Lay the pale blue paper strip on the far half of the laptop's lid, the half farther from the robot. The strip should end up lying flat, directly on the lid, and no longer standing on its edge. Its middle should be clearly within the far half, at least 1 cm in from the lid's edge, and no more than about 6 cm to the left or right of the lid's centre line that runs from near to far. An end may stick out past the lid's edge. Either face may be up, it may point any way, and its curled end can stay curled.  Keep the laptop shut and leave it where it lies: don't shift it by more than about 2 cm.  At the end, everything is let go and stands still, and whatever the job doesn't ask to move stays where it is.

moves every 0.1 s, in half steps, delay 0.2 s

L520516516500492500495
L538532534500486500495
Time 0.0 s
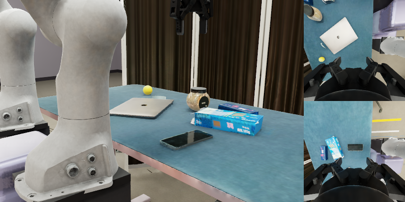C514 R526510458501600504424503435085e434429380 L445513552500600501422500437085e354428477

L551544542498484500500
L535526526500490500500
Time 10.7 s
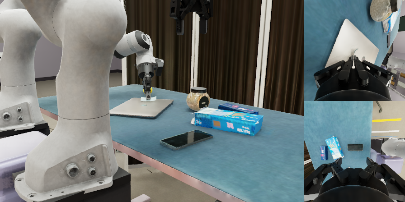C514 R526510458501600504424503435085e434429380 L491580578510578439512438422003e421454551

L500500500500500500514
L498500502500500500506
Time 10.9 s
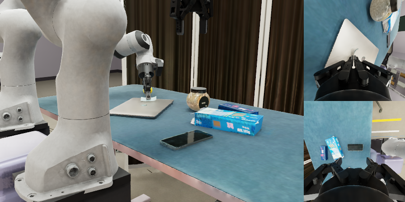C514 R526510458501600504424503435085e434429380 L491580578510578439512438423003e421454551

L499500506512500503500
L497502510525500503500
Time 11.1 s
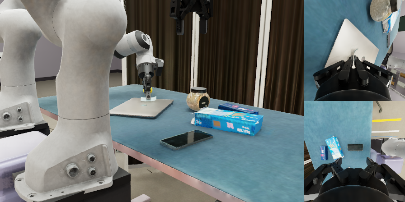C514 R526510458501600504424503435085e434429380 L491580578510578439512438423009e421454551

L497500508533500504500
L495502509533500506500
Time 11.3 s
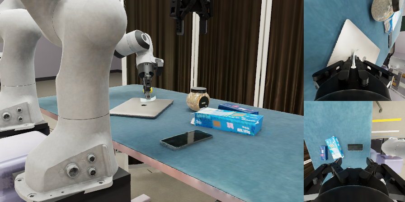C514 R526510458501600504424503435085e434429380 L491580580509583446512445417009e421451548

L492502519533500506500
L493500523533500506500
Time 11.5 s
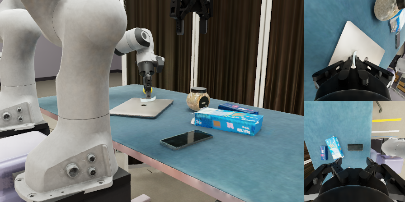C514 R526510458501600504424503435085e434429380 L491580580508588453513453413009e421448545

L491482523531500506508
L493468523529500505508
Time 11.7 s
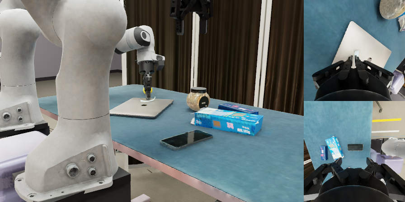C514 R526510458501600504424503435085e434429380 L491580583506594467514466407009e421445540

L494434519525500505535
L494414515525498505530
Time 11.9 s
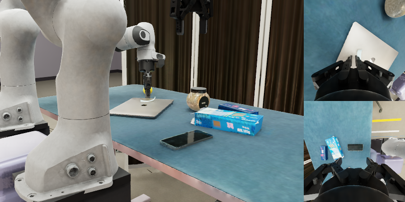C514 R526510458501600504424503435085e434429380 L491577586504597477514477404017e420442536

L495406505519500504540
L494416499512500503540
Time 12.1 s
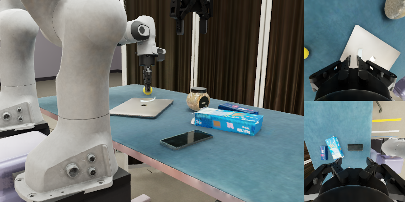C514 R526510458501600504424503435085e434429380 L490571587503599484515483403024e419438533

L492460501504500502540
L496492502500500502540
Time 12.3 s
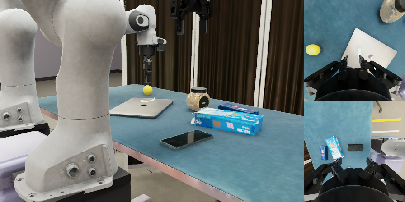C514 R526510458501600504424503435085e434429380 L490558587502600490515490402045e414433527

L498510500500500500532
L502504502500500500524
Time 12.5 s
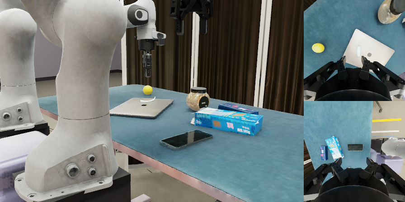C514 R526510458501600504424503435085e434429380 L489557588501600491515491402061e413432526

L502496500500500500515
L500498498500500500507
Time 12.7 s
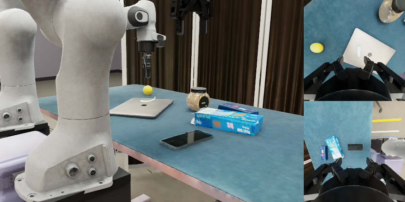C514 R526510458501600504424503435085e434429380 L490558588502600491515491402078e413432526

hold
hold
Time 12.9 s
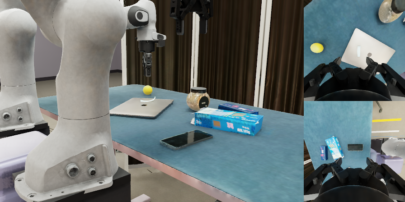C514 R526510458501600504424503435085e434429380 L490557588501600491515491402085e413432526

hold
hold
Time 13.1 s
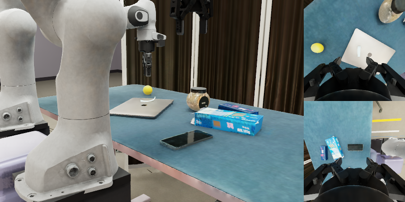C514 R526510458501600504424503435085e434429380 L490557588501600491515491402085e413432526

hold
hold
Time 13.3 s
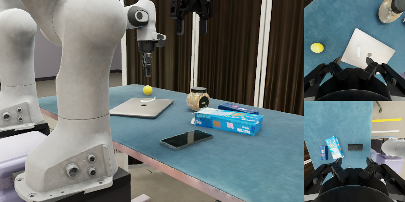C514 R526510458501600504424503435085e434429380 L490557588502600491515491402085e413432526

hold
hold
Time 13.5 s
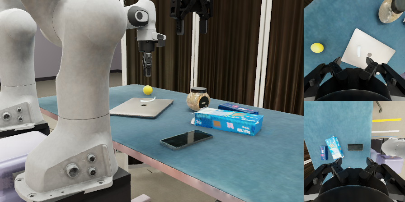C514 R526510458501600504424503435085e434429380 L490557588502600491515491402085e413432526

hold
hold
